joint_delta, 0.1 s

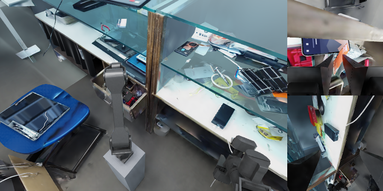R joints 22 43 22 -13 0 98, 256 -114 521, 77 32 -55, -56 -9 -83, 84. L joints 45 130 68 -6 -15 -142, 280 565 295, 6 43 -90, -18 89 41, 19. Camera -118 4 1126, 47 39 -79, 64 -77 0

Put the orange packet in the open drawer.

R500500500500500500502 L511507542420532490512
